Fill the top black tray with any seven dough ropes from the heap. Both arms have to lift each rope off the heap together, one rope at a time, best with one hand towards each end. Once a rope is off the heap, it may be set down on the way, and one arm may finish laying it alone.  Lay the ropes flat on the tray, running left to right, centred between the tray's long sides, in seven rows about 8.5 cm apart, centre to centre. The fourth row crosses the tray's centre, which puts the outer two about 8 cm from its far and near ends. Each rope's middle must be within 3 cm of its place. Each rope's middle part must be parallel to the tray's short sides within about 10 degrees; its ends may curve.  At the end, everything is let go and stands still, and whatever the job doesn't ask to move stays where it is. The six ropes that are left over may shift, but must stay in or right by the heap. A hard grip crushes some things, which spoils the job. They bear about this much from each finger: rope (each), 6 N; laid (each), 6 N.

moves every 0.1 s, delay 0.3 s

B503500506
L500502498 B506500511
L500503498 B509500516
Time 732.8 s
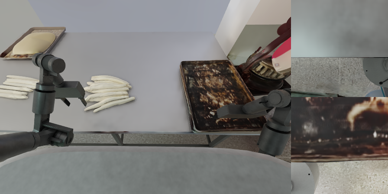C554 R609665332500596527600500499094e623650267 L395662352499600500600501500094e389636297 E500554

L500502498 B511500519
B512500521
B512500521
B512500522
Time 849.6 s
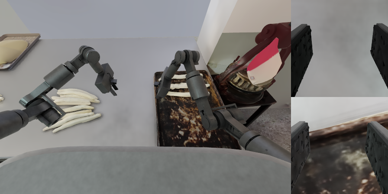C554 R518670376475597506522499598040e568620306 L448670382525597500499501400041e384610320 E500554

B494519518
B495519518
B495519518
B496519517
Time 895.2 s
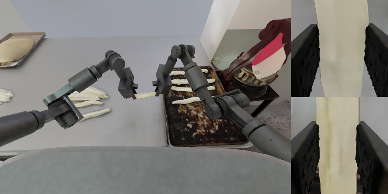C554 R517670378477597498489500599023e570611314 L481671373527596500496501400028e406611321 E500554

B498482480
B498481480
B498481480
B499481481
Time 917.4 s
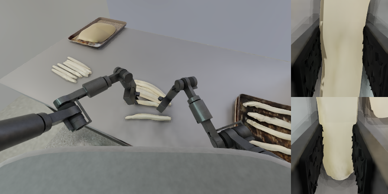C554 R527701371481597518558496581018e580638291 L481702384525597503495504400025e415613319 E500554

R499486501 L501487500
R499486500 L501486500
R500486500 L501486500
R501487500 L502487499
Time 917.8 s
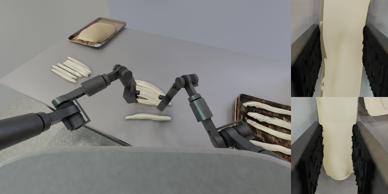C554 R527696371482597517558496581018e580638292 L482696383525597503495504400025e414612320 E500554

R502487500500498500500 L503487498500498499500
R503487500e507496507 L503487498
R504487500500498500500e508497507 L503488497500498500500
R505488500 L504489496
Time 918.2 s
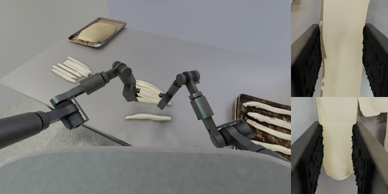C554 R528690371482597517557496582018e581636294 L482690383526597503496504400025e413611320 E500554

R506488500500498500500 L506489496500499500500
R506488500500497500500 L506489496500498500500
R506489499 L506489495500497500500
R507489499500498500500 L507490495
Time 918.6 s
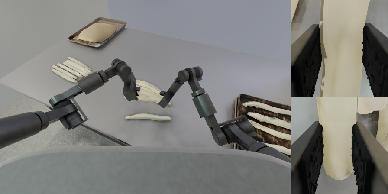C554 R529685370481597517555496583018e583635296 L483686381525597504499504400025e412611320 E500554

R507489499500497500500 L507490495500498499500
R507489499 L507490495
R507489498500498499500 L507490495500498500500
R507489498500497499500 L507489495
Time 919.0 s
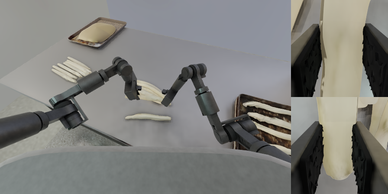C554 R532680370481597516552496585018e585634298 L486681379526597505503504400025e412611320 E500554

R507489499 L507489495500498500500
R507489499501498500500 L507490496500498499500
R507489499 L507490496500498499500
R507489499500498500500 L507489495
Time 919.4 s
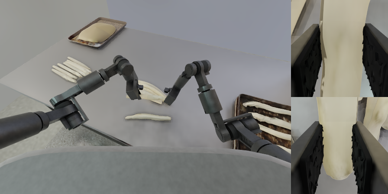C554 R535676369481597515549496587018e587634299 L489677377526597505506504400025e413611320 E500554

R507489498 L507489495500499500500
R507489498 L507490496500498500500
R503494499 L505494498
L502498499
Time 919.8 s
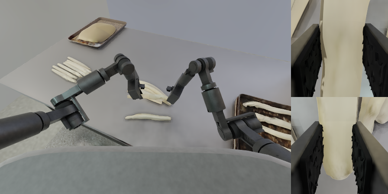C554 R538671368481597515547496588018e589633300 L492672375526596506508503400025e414611320 E500554

hold
hold
hold
B498497495
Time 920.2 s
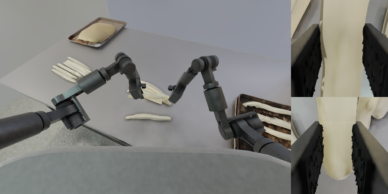C554 R539670368481597515547496588018e591633300 L493671374526596506510503401025e415611320 E500554

B495493490
B492489485
B490486483
B489485481
B488485481
B488485480
B488485480
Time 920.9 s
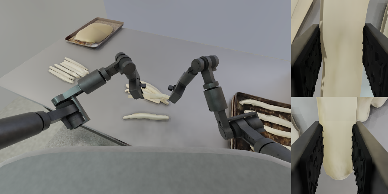C554 R539670368481597515547495588018e590633301 L493671374526596506510503401025e414611320 E500554

B488485480
B488485480
B488485480
B488485480
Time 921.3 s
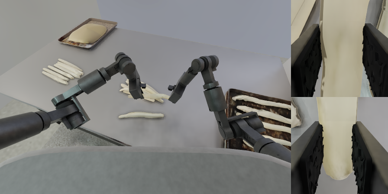C554 R539670368481597515547495588018e590633301 L493671374526596506510503401025e414611320 E500554

B488484480
B489484481
B489484481
B490484480
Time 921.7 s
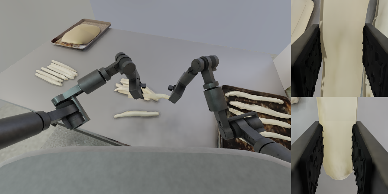C554 R539670368481597515547495588018e590633301 L493671374526596506510503401025e414611320 E500554

B490484480
B490483480
B490483480
B490483480
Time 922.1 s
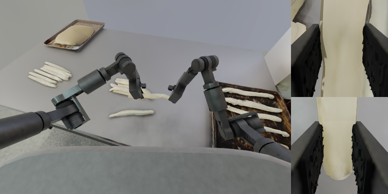C554 R539670368481597515547495588018e590633301 L493671374526596506510503401025e414611320 E500554

B490484480
B490484480
B489484480
B489484480
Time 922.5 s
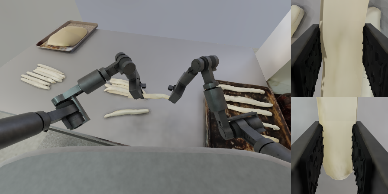C554 R539670368481597515547495588018e590633301 L493671374526596506510503401025e414611320 E500554

B490483480
B491483481
B491483481
B492483480
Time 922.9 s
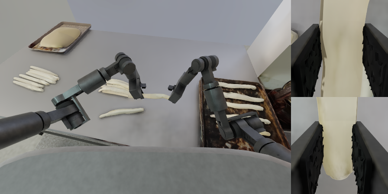C554 R539670368481597515547495588018e590633301 L493671374526596506510503401025e414611320 E500554

B492483480
B492483480
B492483480
B491482480
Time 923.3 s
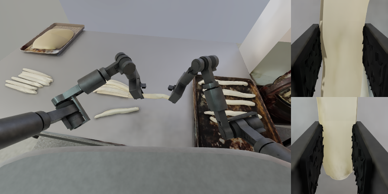C554 R539670368481597515547495588018e590633301 L493671374526596506510503401025e414611320 E500554

B491482480
B491482480
B491482480
B492483480
